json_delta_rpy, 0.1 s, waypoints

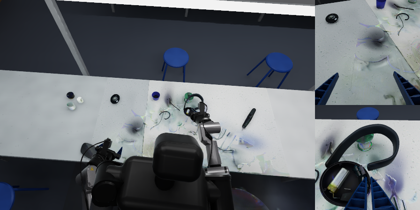R 557 -212 109, 73 14 -67, 16 -99 -3, 6. L 245 319 129, 79 -21 -57, -25 -97 0, 101. Camera -90 28 1309, 49 3 -87, 10 -99 2

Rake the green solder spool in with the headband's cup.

{"right": {"position": {"x": 58.4, "y": 35.7, "z": 7.4}, "rotation": {"roll": 0.0, "pitch": 0.9, "yaw": 4.0}, "grip": 0.00}}
